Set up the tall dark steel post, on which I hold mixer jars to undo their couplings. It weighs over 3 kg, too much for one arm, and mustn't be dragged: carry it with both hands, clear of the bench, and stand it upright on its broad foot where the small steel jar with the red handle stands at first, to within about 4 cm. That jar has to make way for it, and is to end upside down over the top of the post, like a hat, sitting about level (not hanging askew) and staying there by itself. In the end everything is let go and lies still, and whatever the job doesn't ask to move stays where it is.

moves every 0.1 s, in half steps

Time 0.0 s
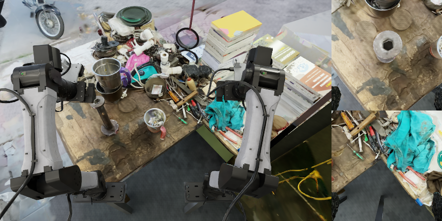C557 R566635358501588548600500498094 L431636355503588547600498497094

R483516506496498501500
R468532511492496500500
R437562522484494501492
R421580533480496500492
R415594543478498501490
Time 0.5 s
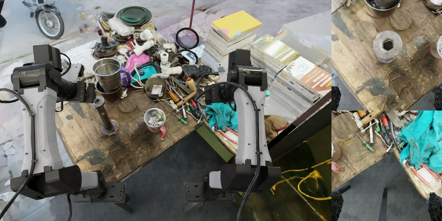C557 R556643359496591540600502506087 L431636355503588547600498497094

R416596547480500500494
R418594546481502498492
R416592547481502498495
R412594547482502500492
R412596547482502500494
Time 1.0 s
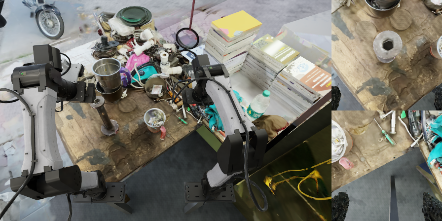C557 R535664366493597521599505513074 L431636355503588547600498497094

R411598543480500500491
R409596542480500500494
R405594543480498500492
R397584546482496504494
R405568545485498505493
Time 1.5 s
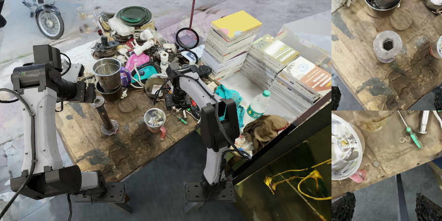C557 R519684372495600505598504517062 L431636355503588547600498497094

R416558536485498507500
R436542524487500507500
R448530515489500506500
R466514505493502504500
R478504501495502503500
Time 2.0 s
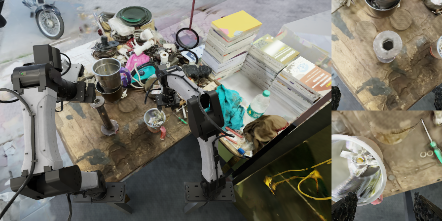C557 R508694379493600499598507519059 L431636355503588547600498497094

R487500497
R489500496
R489500496
R489500496
R492502493
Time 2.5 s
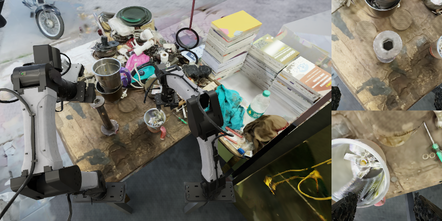C557 R506694379492600499598508518059 L431636355503588547600498497094

R496502491
R502502489
R502500491
R504500491
R503500495
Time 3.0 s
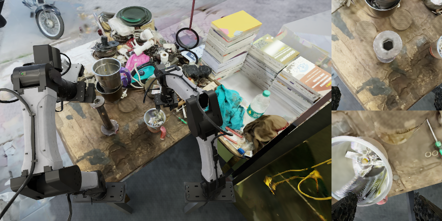C557 R506694379492600497598509518059 L431636355503588547600498497094

hold
hold
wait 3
R500516498
R499532496
R497564495
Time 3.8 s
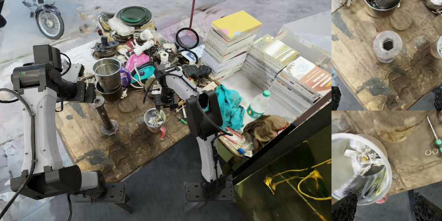C557 R506696377492600496598508518059 L431636355503588547600498497094

R497592495
R494594501
R492584512507500503500
R490560519509500504500
R492546518511500504500
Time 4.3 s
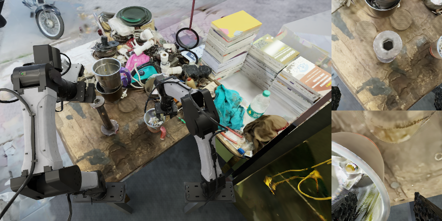C557 R507709376494600493598508518059 L431636355503588547600498497094

R493532514509500504500
R496522509507500503500
R497516507505500503500
R499516504
R498516502
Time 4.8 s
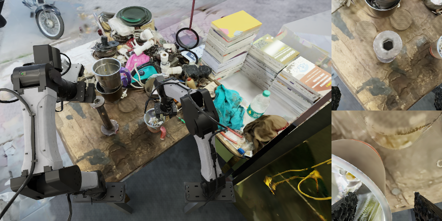C557 R506711377493600496598508518059 L431636355503588547600498497094

R500516502
R500512502
R498508502
R498504502
hold
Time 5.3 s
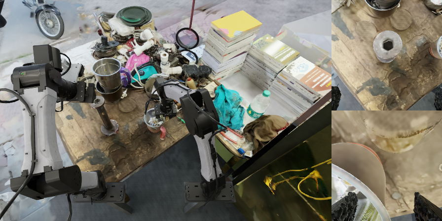C557 R506713377492600497598509518059 L431636355503588547600498497094

hold
hold
hold
R502500500500500498460
R502500500500500498460
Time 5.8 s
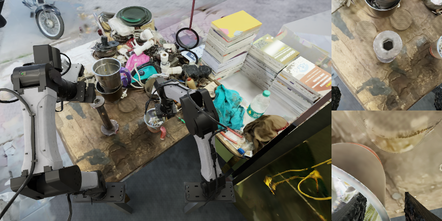C557 R506713377492600497598509518030 L431636355503588547600498497094

R502498500500500500460
R502498500500502500480
R502498500500502498493
R504498499502500498494
R504498499502500498494
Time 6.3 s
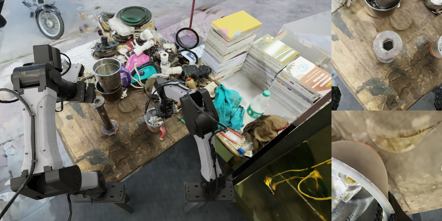C557 R505713377491600496598509518007 L431636355503588547600498497094

R502472498500496498494
R500444498500490500494
R477434480500468500494
R452424467502448500494
R420430452505426503494
R402438441505412505494
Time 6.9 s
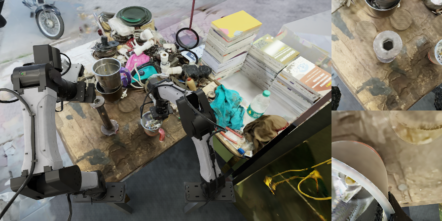C557 R501710372495600493594507535007 L431636355503588547600498497094

R398444436504406507494
R403446439504406507494
R404452443504406507494
R406460440501406506494
R409472436498404502494
